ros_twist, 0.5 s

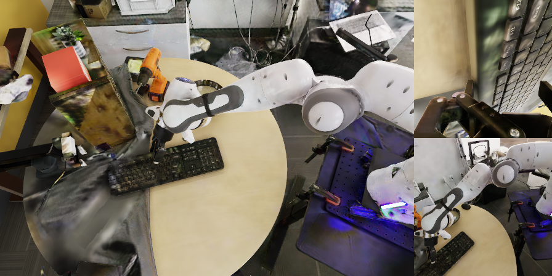R 783 226 32, 14 64 -76, -60 66 45, 85. Camera 431 450 915, 21 -41 -89, -89 -45 0

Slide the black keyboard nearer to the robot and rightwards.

twist: {linear: {x: -0.037, y: 0.062, z: 0.008}, angular: {x: 0.00, y: 0.00, z: 0.23}}
gripper: {position: 0.085}
